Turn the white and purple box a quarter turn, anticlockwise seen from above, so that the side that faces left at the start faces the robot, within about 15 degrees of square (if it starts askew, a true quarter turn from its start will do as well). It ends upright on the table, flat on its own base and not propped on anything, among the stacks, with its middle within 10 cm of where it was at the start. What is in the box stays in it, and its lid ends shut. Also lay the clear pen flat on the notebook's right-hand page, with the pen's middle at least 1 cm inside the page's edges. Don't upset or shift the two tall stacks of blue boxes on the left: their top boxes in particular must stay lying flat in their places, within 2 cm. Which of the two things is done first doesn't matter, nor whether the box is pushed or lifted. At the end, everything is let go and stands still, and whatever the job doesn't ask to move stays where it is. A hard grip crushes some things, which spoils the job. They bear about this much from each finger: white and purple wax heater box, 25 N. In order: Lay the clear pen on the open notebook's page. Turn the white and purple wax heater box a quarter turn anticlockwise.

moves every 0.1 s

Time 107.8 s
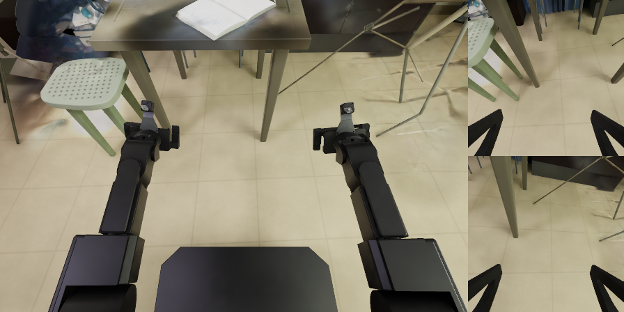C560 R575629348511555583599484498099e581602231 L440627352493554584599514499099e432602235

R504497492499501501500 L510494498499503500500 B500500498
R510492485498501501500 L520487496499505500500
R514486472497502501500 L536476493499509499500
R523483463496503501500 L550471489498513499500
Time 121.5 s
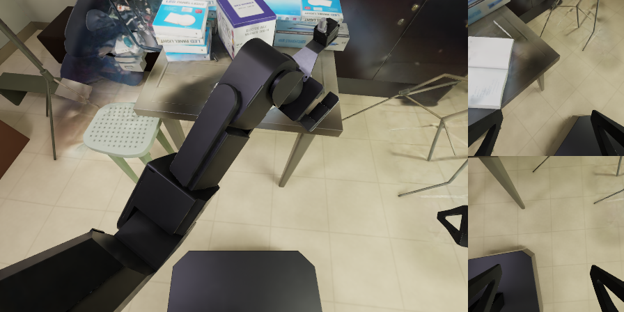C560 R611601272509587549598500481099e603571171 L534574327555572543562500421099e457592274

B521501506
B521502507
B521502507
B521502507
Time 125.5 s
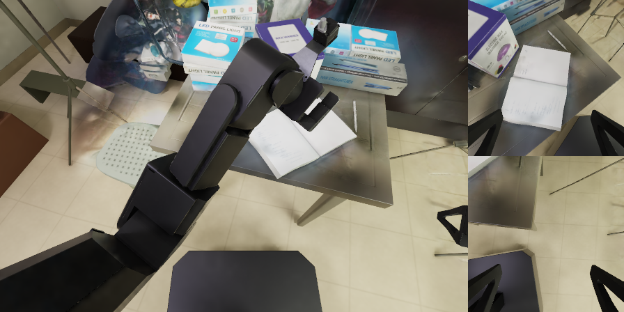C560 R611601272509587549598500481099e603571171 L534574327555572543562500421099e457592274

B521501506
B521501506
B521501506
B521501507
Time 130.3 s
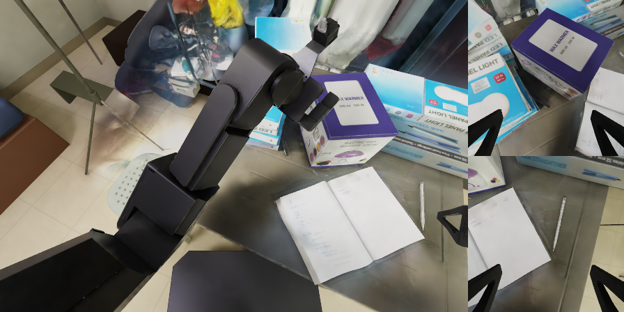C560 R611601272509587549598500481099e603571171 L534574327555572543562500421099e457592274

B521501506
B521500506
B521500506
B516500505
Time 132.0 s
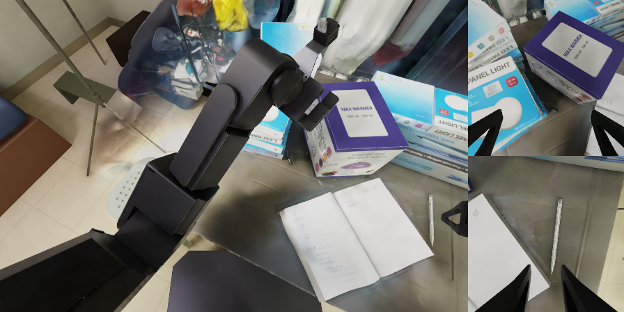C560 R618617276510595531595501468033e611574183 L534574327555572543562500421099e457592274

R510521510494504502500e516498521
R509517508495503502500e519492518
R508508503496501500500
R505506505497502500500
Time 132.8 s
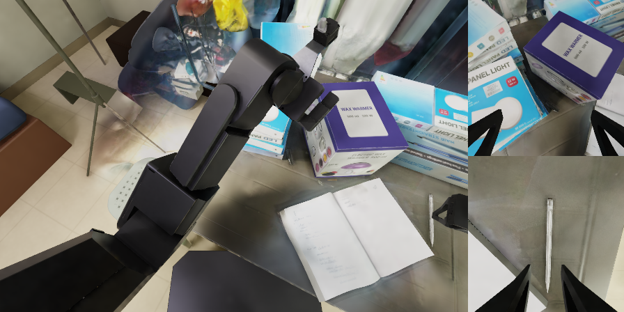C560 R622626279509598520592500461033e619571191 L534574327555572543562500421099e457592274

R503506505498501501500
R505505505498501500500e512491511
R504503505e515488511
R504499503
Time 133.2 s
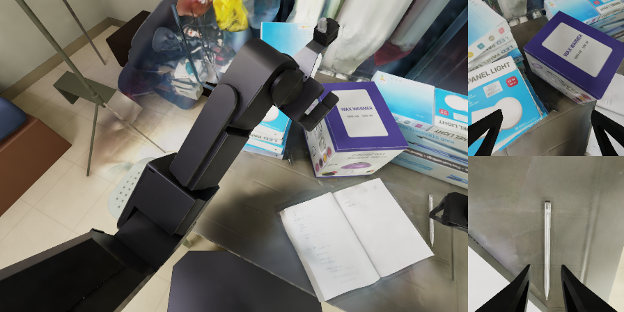C560 R624628280509598518591499459033e622570194 L534574327555572543562500421099e457592274

R501498502
hold
hold
hold
R500499502
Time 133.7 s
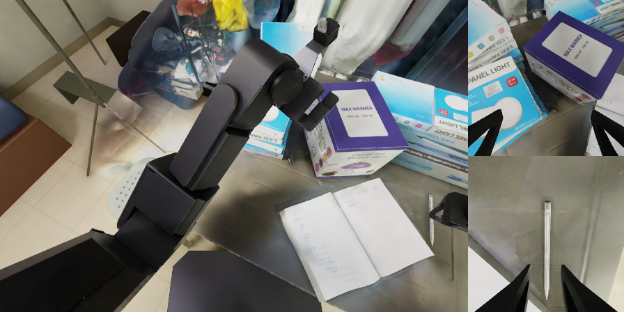C560 R623628280508598518591500460033e622569194 L534574327555572543562500421099e457592274

R501498502
R501498502
hold
hold
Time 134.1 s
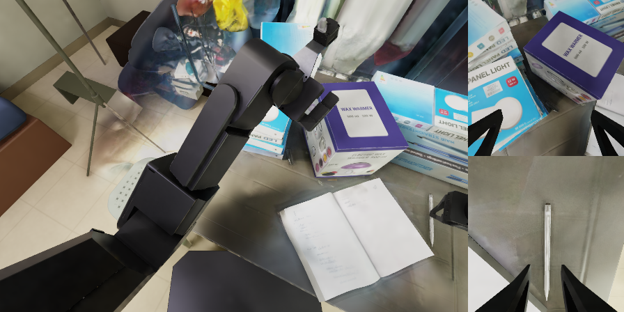C560 R624628280509598518591499460033e622569195 L534574327555572543562500421099e457592274

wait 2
R501503499
R501505498
R500506497
R499507497
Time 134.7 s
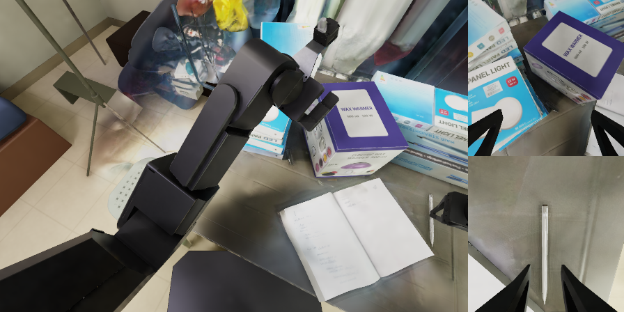C560 R625629280509598518591499460033e623569195 L534574327555572543562500421099e457592274

R498509498e504495502
R498507498e505494503
R500506497
R502506498
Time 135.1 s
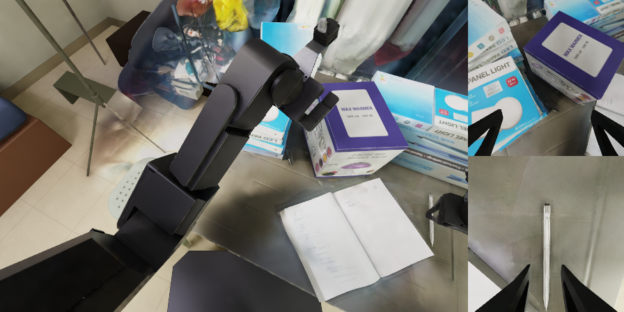C560 R624632280509598519591500460033e624568196 L534574327555572543562500421099e457592274

R500507497
R499507498
R498507499
R498506499
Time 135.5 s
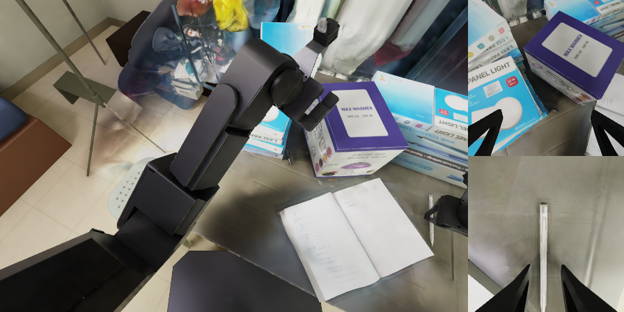C560 R625634280509598518592499460033e624568196 L534574327555572543562500421099e457592274

R498507499
R497509499
R497508498
R500500500
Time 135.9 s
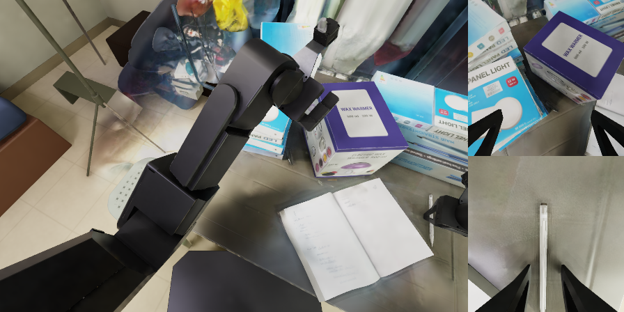C560 R625635280509598518592499460033e624569196 L534574327555572543562500421099e457592274

R500500500500500500500
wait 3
R499502499
R500504499
R500504499500500500466
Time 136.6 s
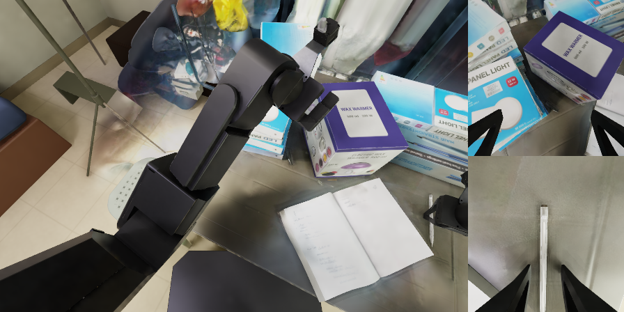C560 R625635281509598519592499461026e624569196 L534574327555572543562500421099e457592274

R500504499500501500466
R500504497499501500481
R500504496499501500494
R500504496499501500494
R500504496499501500494
R500494496
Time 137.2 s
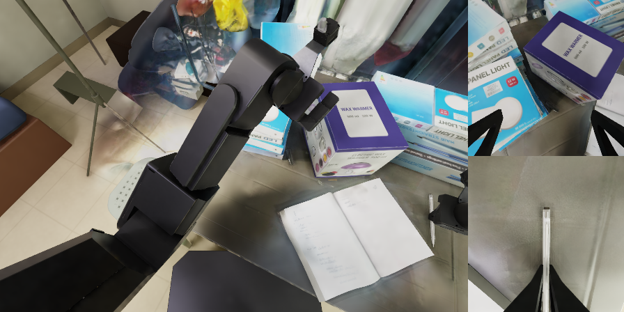C560 R625635281509598519592499461006e624569196 L534574327555572543562500421099e457592274

R500484496
R495468498
R492456500
R494469501502498499494
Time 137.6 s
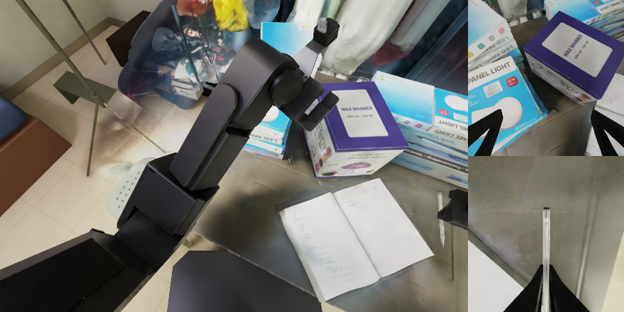C560 R623625281509598517591499459006e625567196 L534574327555572543562500421099e457592274

R496487501502498499494e507489499
R498497497e505492499
R499497496
R497499495
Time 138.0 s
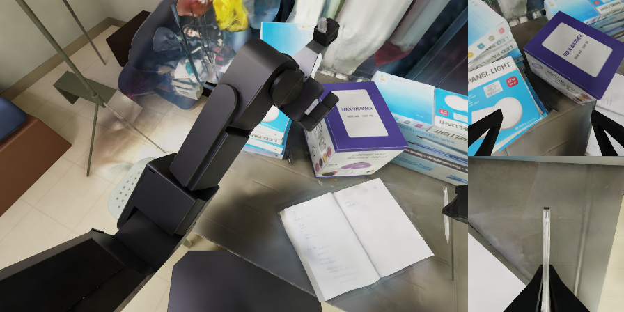C560 R624622282510598519591499459006e627565196 L534574327555572543562500421099e457592274

R497500495
R498500497
R498499499
hold
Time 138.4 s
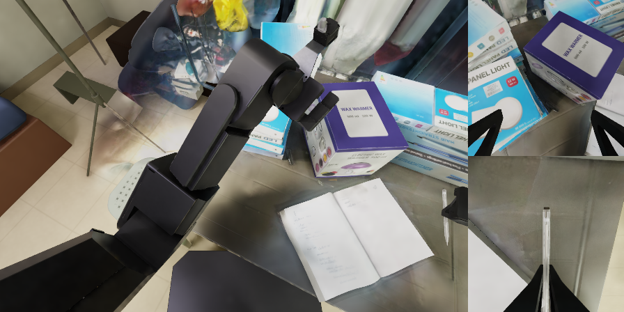C560 R623623281509598519591499460006e627565196 L534574327555572543562500421099e457592274

hold
hold
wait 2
R486499499
R472498499
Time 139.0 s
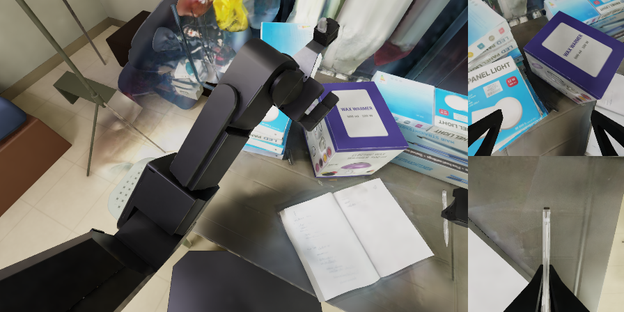C560 R621622279511598517591497459006e627565196 L534574327555572543562500421099e457592274

R460497502
R456498503502498502494e498509513
R456495508503498502494e501507519
R473494507502497501494
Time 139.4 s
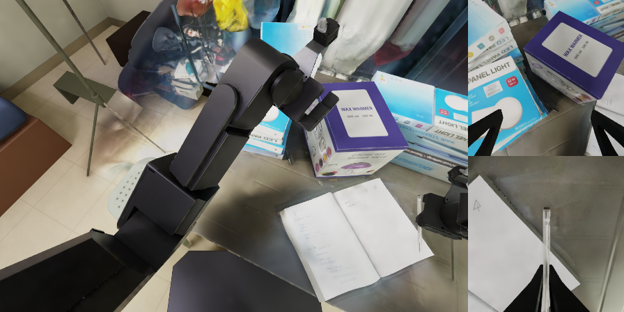C560 R606623277510598516591497460006e625568199 L534574327555572543562500421099e457592274

R475497510503498501494
R469503506
R457505507502499503494e493516523
R463512506502499503494e494514520
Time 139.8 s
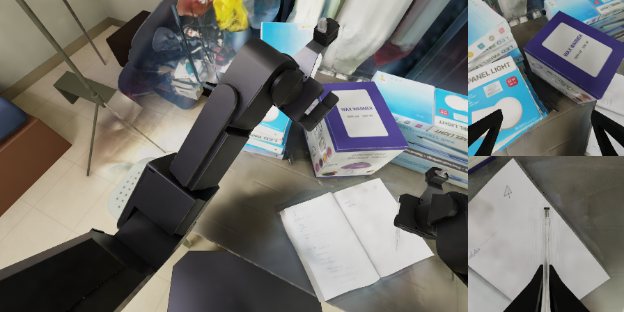C560 R594626278510598517591498459006e623573204 L534574327555572543562500421099e457592274

R475516507
R489514506
R495514505
R501509506e501500508
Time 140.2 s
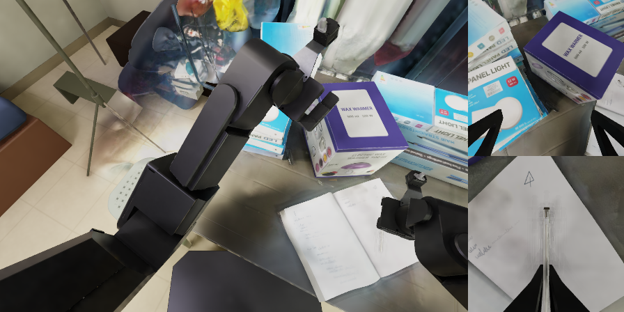C560 R589631278509598518592499461006e621575206 L534574327555572543562500421099e457592274

R501507505e503499508
R502502506500500499516
R504501506501501499516
R503501507501501499513
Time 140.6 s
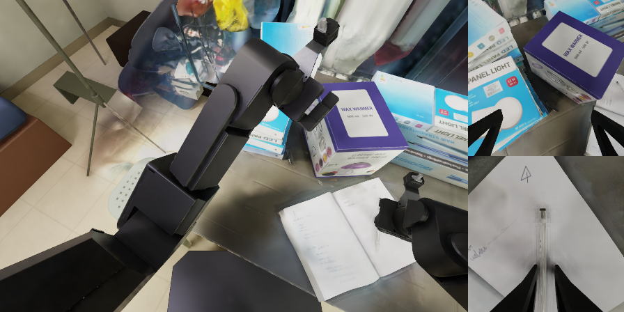C560 R589632278509598518592499461020e622575207 L534574327555572543562500421099e457592274

R501501505
R501501506
R501501506
R502500505
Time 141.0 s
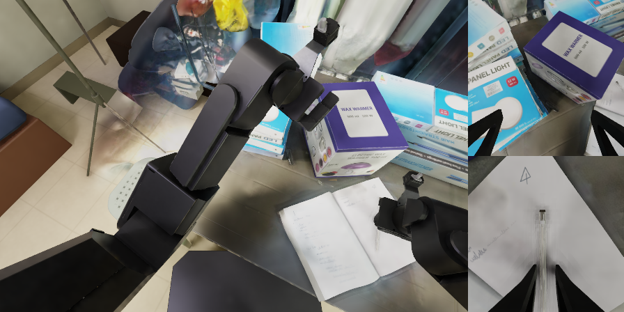C560 R589632278509598518592499461021e622575208 L534574327555572543562500421099e457592274

R502494503
R502487503
R500473504
R499462505e521479519
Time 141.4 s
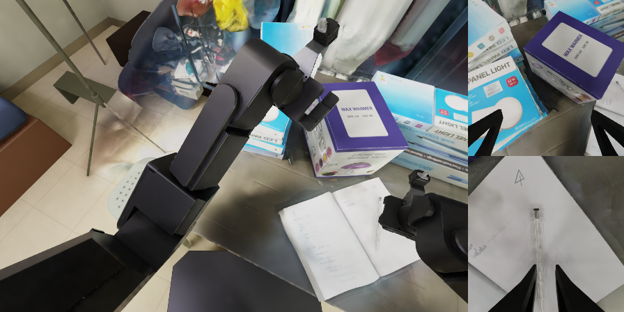C560 R590627278510598516591497458021e624574210 L534574327555572543562500421099e457592274

R497471507503498501500e517483516
R496485505502496500500
R494496500
R495497500
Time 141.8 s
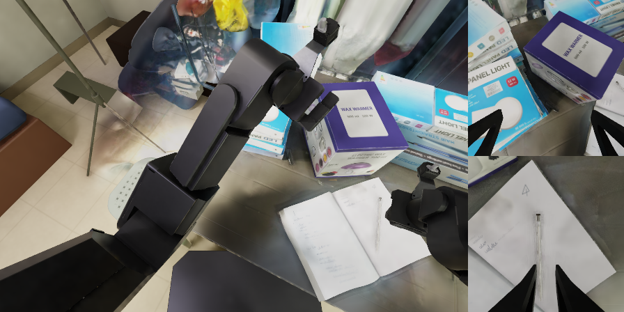C560 R591622279511598517592497460021e628569213 L534574327555572543562500421099e457592274

R496496501
R496496501
R497497501
R498498501
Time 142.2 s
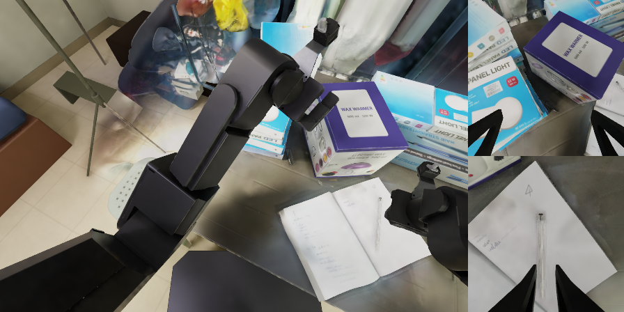C560 R590622279510598518592498460021e628569213 L534574327555572543562500421099e457592274

hold
hold
hold
hold
R501487502501500501479 L503502501498500500460
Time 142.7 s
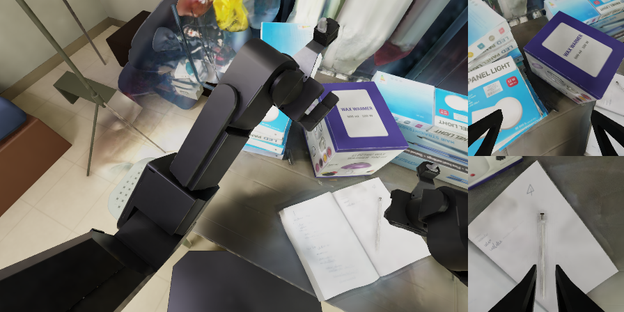C560 R589621279509598517592498460014e628569214 L534575327555572543562500421092e457591274

R501474504501500501479 L505505502496500501460
R505466514501500502492e519475524 L508507504494500501460e494489516
R510464525502499504500e522469526 L510506504494500500460e490485521
R512468524502498503500 L505505508498501504460
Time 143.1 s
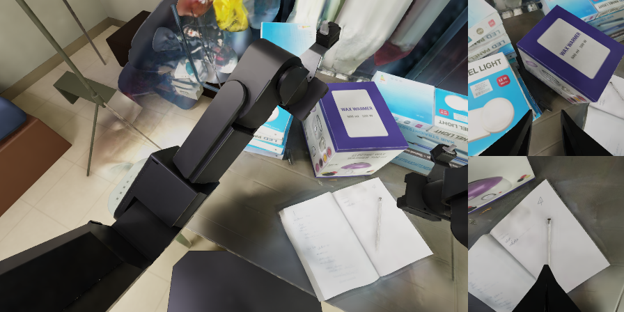C560 R590610284502599516592504461000e633562221 L537577328555575537562493422021e455589278

R510473522502499504500 L504507507496501502469
R510472525502500506500 L507508505495501501489e493486517
R515472527502501504500e514474516 L507505506496501501500e490482522
R518474528501501504500e515470518 L503504509499501504500
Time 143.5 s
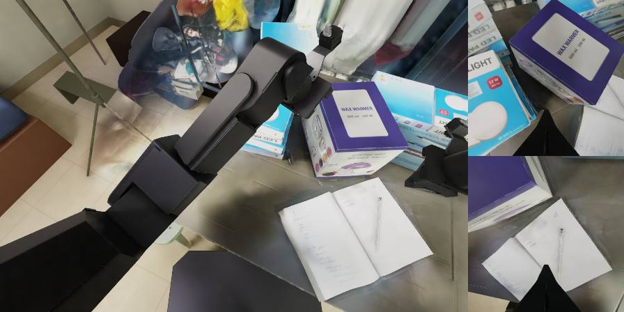C560 R590600293490598518592516463000e636557225 L539580329555578531561488422000e454585283

R522472529501501502500 L504507508496500503500
R516478525500502504500 L507509505494501502500e496484517
R515476527501502505500 L509505506495501501500e495480522
R516475528500502506500e508477514 L504503510499500504500
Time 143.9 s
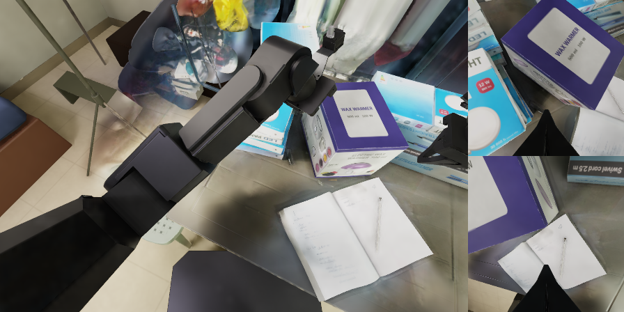C560 R593590302480596517590525465000e639551231 L542583330555580525561482423000e453581288

R518475528501503505500e510472514 L502507508497500503500
R522478531501503502500 L506509505495501502500e497483516
R513489531498501507500 L508506506495500501500e497478520
R510494530498502508500 L502503511499500504500
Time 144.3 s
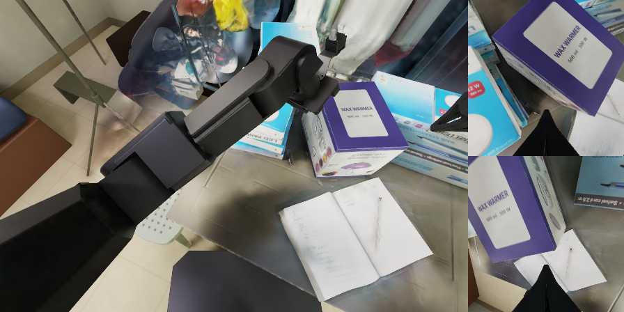C560 R597581314472594519588533466000e640546238 L545586331554582518560477424000e453576293

R510500532498503508500e498494520 L501507509496500503500
R507506535498502508500e498493522 L505509506495500502500e500483514
R512507535498503506500 L508506507496500502500e500478518
R509511533498502508500 L504503510499501504500
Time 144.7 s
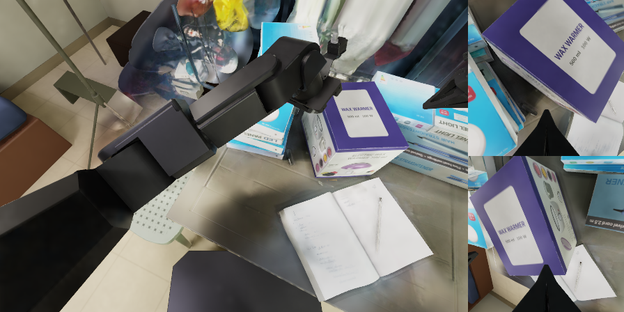C560 R598581328462590519584543467000e639546246 L548589332553584512560473425000e453571296

R506516528497502508500 L501506509496500502500
R507516523497503507500e497495516 L503507505496500501500
R507512519498502506500e500488513 L505502505498500501500e500481513
R513508509498502500500 L505497503e498478515
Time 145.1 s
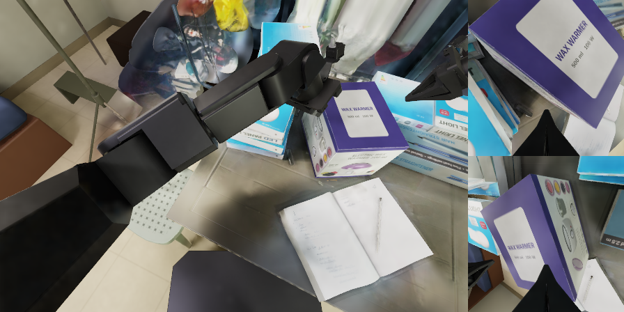C560 R597585336452586518580551468000e636547252 L550592332554584505560466427000e454569298

R513509504498503500500 L498497509503500504500
R508512501 L497502508500499502500
R507514501498502500500e504488502 L499504505
R505514500e504486502 L500501504499500501500e498485509
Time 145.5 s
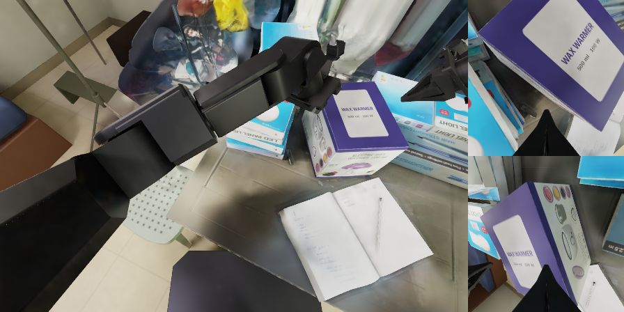C560 R597588339450585519578553467000e636546254 L549592334552585507561469427000e454566301

R511511498497502497500 L501500503e497482511
R512508500499503498500 L496499509502500503500
R509507502 L496500508
R509508500 L497502505
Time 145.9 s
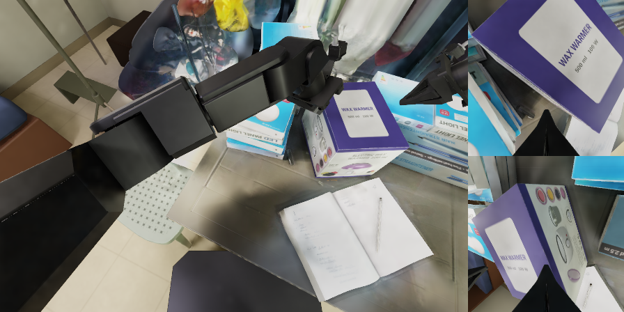C560 R598591339452586519579551467000e637544254 L551593334552585505560468427000e454562303

R509507499e502492501 L498500504
R507506498e503492501 L499499503e498490505
R509503497498501498500 L498499503e498490505
R511500500 L495498507
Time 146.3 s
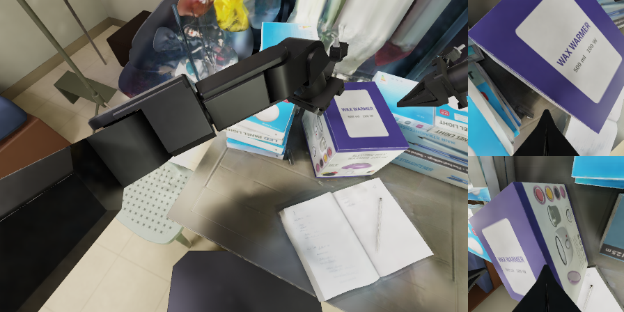C560 R598592339452586518579552466000e637543255 L551593334552585504560468427000e454561304

R509501500 L497498505
R509502499 L499499502
R507501499 L500498501
R504500500
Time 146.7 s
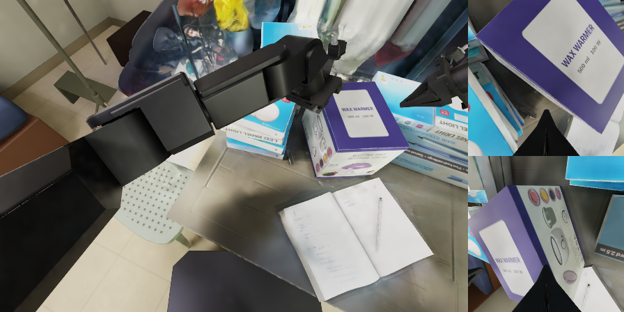C560 R600593338453586518579550465000e637543254 L550592335551586505560468427000e453560304

hold
hold
hold
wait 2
R499513499 L501513499
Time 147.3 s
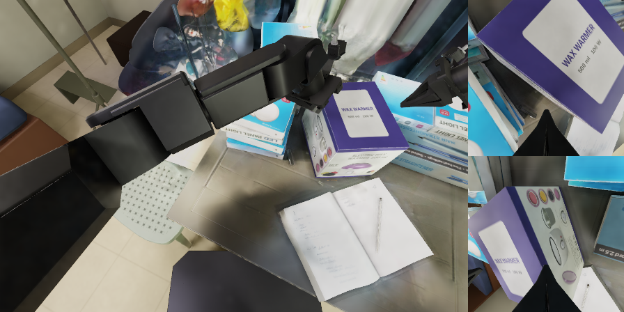C560 R600593338453586518579550465000e637543254 L550593335551586505560468427000e453560304

R498528498 L502527499
R496532495 L501532498
R492533491496500501500 L502532494496499501500
R491519494 L505520494
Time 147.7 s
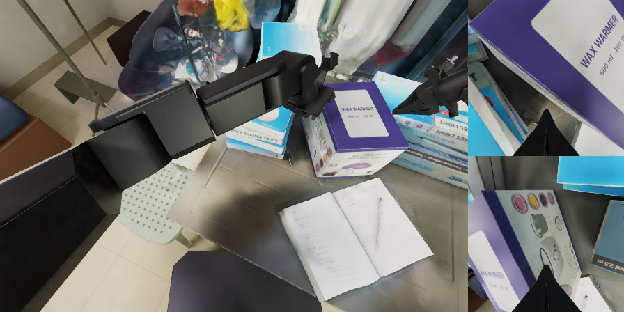C560 R600600339454587520579550465000e636545254 L550600336552585506561469427000e454562303

R492510495 L508509494
R485508495498498502500 L517501491499502499500
R477507495498497502500 L522499490
R472507495499495503500 L523496489500503498500
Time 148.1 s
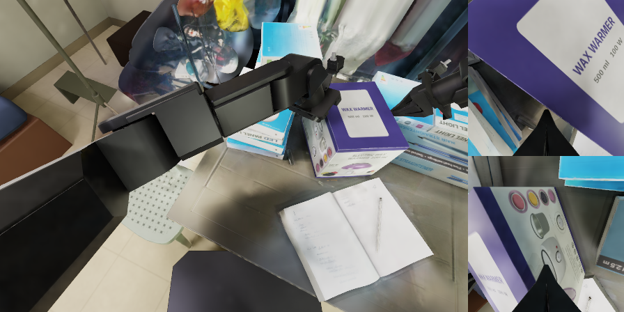C560 R598602339454587519579550464000e635547255 L554602335552585505561468427000e457562303

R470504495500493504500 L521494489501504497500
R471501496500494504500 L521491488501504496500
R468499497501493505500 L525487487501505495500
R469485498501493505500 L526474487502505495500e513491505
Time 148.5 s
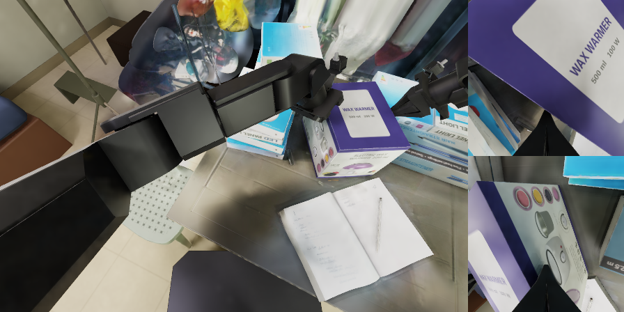C560 R597602339454587518579550464000e635547256 L555601335552585504560467427000e458562303

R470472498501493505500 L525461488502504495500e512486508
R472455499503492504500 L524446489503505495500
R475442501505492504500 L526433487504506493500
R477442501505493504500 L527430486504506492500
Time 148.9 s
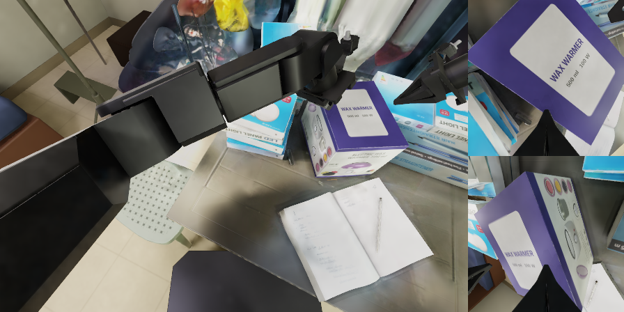C560 R592588338451586516579551468000e637542256 L558587335553585505559468426000e459556307

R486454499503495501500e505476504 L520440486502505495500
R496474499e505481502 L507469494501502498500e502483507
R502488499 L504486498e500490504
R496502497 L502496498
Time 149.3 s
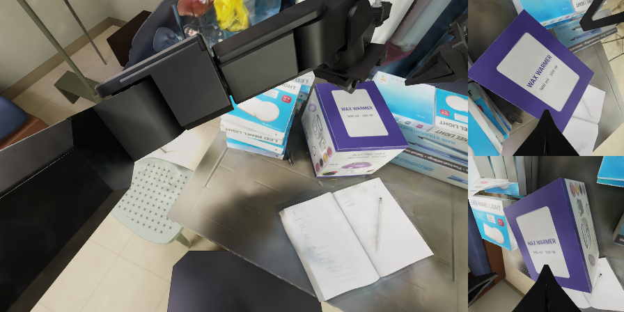C560 R592577339450585518580553471000e638536257 L561575333555583505557467424000e462549309

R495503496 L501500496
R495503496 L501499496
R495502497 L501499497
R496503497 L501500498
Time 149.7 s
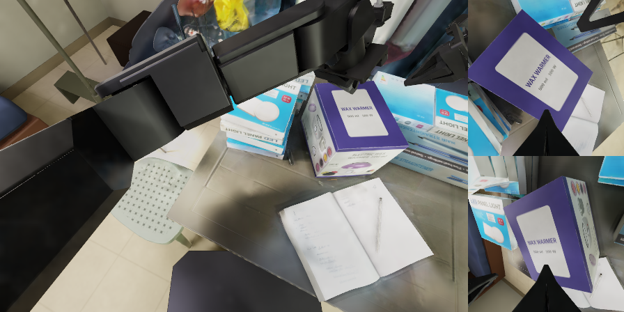C560 R591577339450585517580553471000e638536257 L561575332555583505556467424000e461549309

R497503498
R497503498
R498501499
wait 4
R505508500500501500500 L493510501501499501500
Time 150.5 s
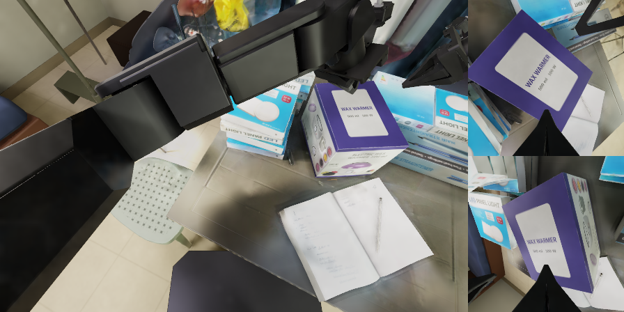C560 R590578339450585517580553472000e638537257 L561575332555583505556468424000e461550309

R510516500499503499500 L487520503502497502500
R516522499498504499500 L481529503502496503500
R519520502499504499500 L483529501502497503500
R519518501498505499500 L487522500502498502500
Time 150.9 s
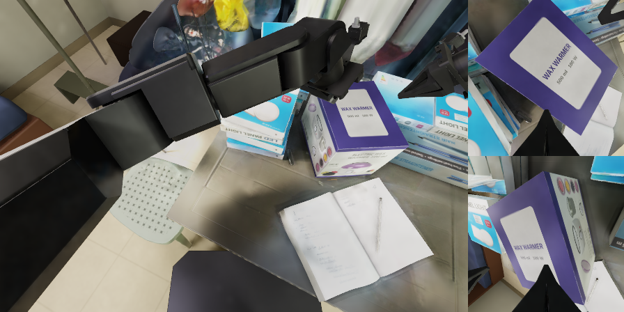C560 R593585338451585517580552470000e638539256 L556584334553584511560472425000e457553308

R517514502499504499500e502494498 L490516500501498501500e491503498
R512507502e502492499 L494509500e494499500
R514505500498503498500 L494509500500499502500
R515499504501504498500 L495507501
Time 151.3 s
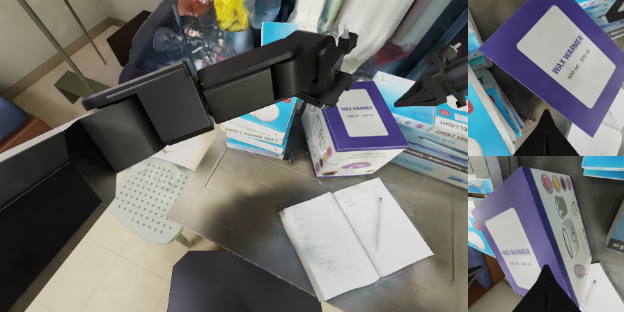C560 R595591337451586516579551467000e638539256 L553589334551585513562474426000e454554307

R515500505501503499500 L494508501501499501500
R514502503 L493509502
R514502503500503498500 L495509499501499501500
R512503502500503498500 L496508500
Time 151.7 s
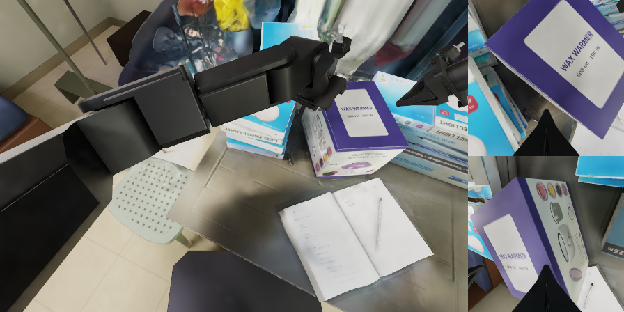C560 R597592338452586517579551467000e638539256 L551591335550585515564476427000e453555307

R512504501500503499500 L496508499
R511504500499503499500 L496507500
R510503499 L497506500
R508500500 L499503500
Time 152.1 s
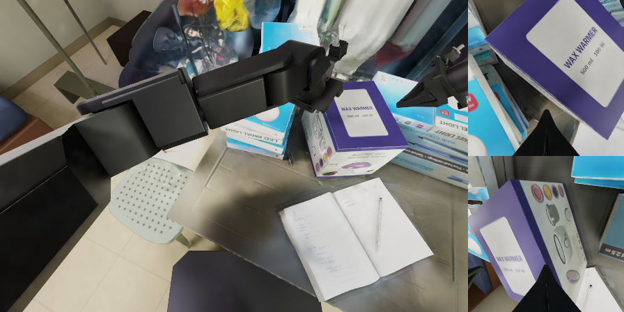C560 R598593338452586518579551466000e638539256 L550593335550585515564476427000e452556306

R508500500 L499503500
R508500500 L499503500
R508500500 L499503500
R507500500 L499502500
R505499500
R502499500
